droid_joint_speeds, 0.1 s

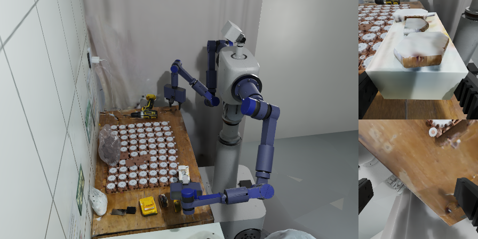R joints -86 121 84 -131 -41 130 -73, 339 -216 136, 0 1 -100, 79 -61 0, 66. L joints 68 45 -76 -72 -116 96 94, 360 472 118, -6 -94 -35, -100 7 -1, 51. Camera 515 1619 1291, -9 -82 -56, -99 11 0

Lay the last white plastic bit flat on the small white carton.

[0.00, 0.00, 0.00, 0.00, 0.00, 0.00, 0.00, 0.19, -0.03, 0.00, 0.01, 0.03, 0.00, 0.03, -0.01, 0.86]
